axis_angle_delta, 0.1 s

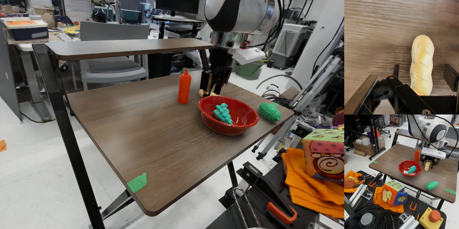R 630 -73 14, -1 0 -100, -16 99 0, 66. Camera 260 426 291, 63 -57 -53, -60 -79 13

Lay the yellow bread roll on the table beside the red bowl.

position: 0.1 0.0 0.1; rotation: 0.23 -0.28 0.93 0.4; gripper: 6.6
